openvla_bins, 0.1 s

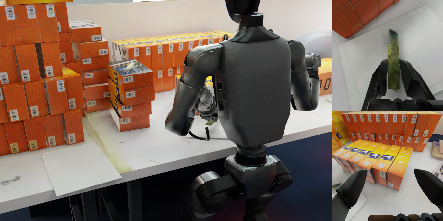R 398 -169 1282, -67 -2 75, 73 -22 65, 82. L 164 33 1189, 30 44 85, 89 19 -41, 21. Camera 538, 0 -92 -40

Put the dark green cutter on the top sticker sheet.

128 128 128 128 128 128 255 128 130 129 129 128 127 0
